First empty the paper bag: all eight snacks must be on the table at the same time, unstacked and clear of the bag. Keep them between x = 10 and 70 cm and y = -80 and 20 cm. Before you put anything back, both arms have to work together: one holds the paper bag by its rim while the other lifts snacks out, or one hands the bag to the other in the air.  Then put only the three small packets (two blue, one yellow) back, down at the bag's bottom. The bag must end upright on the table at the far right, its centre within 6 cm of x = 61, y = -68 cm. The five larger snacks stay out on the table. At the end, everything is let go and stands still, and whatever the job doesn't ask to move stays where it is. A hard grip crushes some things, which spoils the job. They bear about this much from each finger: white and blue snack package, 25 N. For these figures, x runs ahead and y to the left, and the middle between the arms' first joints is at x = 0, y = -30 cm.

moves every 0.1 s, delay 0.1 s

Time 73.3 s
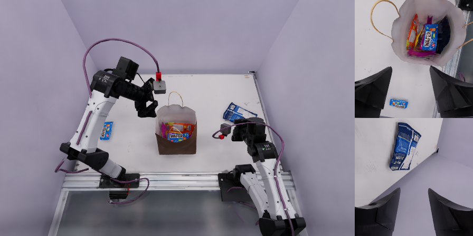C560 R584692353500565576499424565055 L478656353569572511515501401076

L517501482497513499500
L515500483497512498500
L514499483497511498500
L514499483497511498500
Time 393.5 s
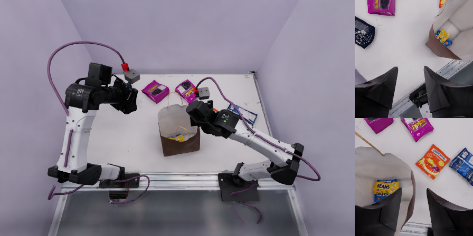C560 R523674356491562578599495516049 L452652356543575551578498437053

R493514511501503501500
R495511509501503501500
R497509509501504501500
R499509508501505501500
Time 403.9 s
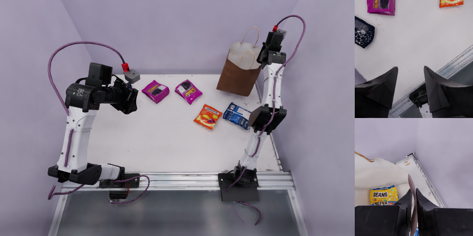C560 R615662436541552575589497454007 L452653356543575550578498437053

R499504501
R500504501
R500504501
R501516505497501500494
R503528508496502501494
R504539511495503501494
R506547514494503501494
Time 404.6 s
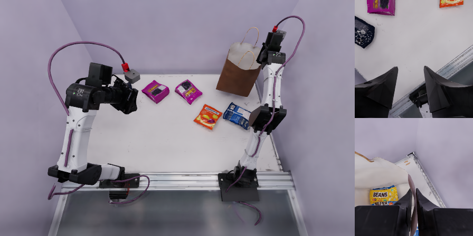C560 R615665436541553574588497453007 L452653356543575550578498437053

R507542514495504501494
R507532514498503500494
R506523512499503500494
R506517509
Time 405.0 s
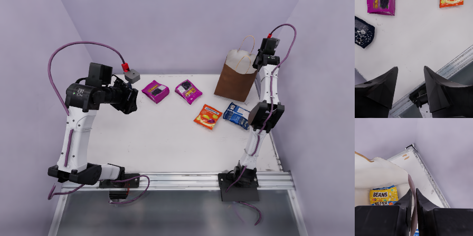C560 R616678439541559569588496452007 L452653356543575550578498437053

R506515509499502500494
R507516509
R506513507
R506513505
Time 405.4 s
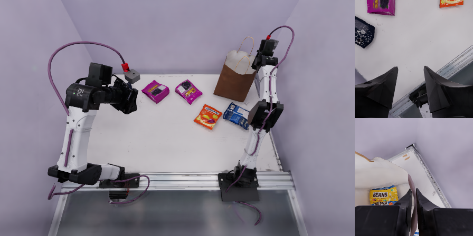C560 R616680441541559569587496452007 L452653356543575550578498437053

R505513504498502500538
R505513504498502500538
R505513503497502499534
R505509501497501499500
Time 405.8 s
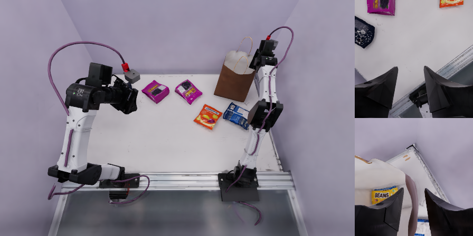C560 R616682442541559569587497451043 L452653356543575550578498437053

R505506499498501498500
R504506497497501499500
R503506496497501499500
R496493487497500499500
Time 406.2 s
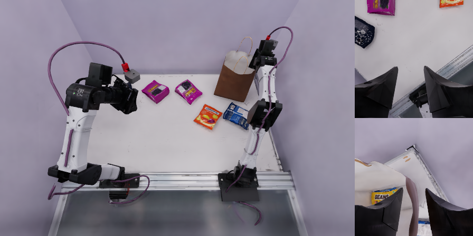C560 R617682443541559569587497450044 L452653356543575550578498437053

R490481478497500499500
R484469467497500499500
R479458457
R476451451
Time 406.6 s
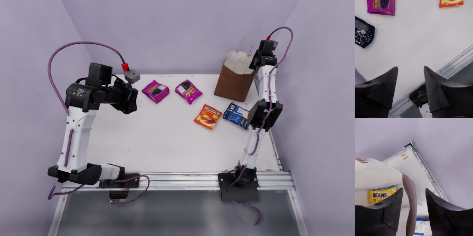C560 R617682440543561566586495449044 L452653356543575550578498437053

R474447450503499500500
R477452451504499500500
R483463463504499500500
R486472469
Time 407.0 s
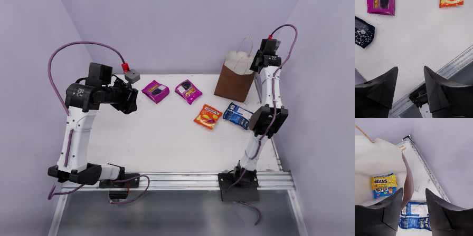C560 R612671427543562566586494450044 L452653356543575550578498437053

R488480473
R487485473
R487481475
R487477477503499500500
